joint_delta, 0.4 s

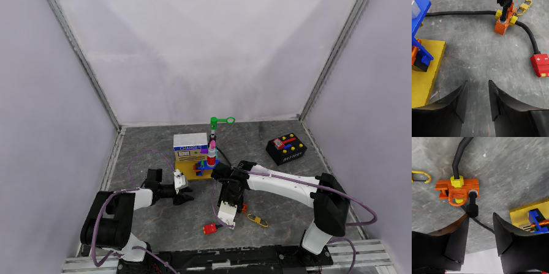R joints 53 99 75 -62 -4 -107, 220 -43 100, -2 11 -99, 34 94 10, 40. L joints -7 90 30 6 65 50, 259 126 59, 13 -94 -32, -99 -14 2, 36. Camera -123 67 893, 65 -2 -76, -5 -100 -2

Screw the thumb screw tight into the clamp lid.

R518526520456556466500 L500500500500500500499
